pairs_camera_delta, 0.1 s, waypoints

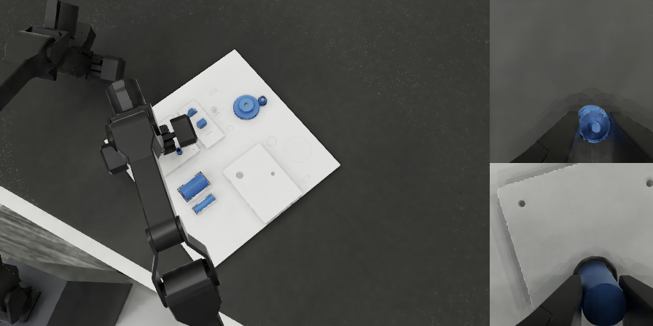R -197 -32 899, -9 6 99, 92 -37 11, 12. L -351 -220 970, 9 -8 99, 98 20 -7, 10. Camera 897, -1 -29 -96

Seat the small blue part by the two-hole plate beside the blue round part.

R: position x=+0 y=-1 z=-1 rotation rx=-0.3 ry=+0.2 rz=+0.1 grip=+15 | L: position x=+0 y=+0 z=+1 rotation rx=+0.0 ry=+0.0 rz=-0.1 grip=-6
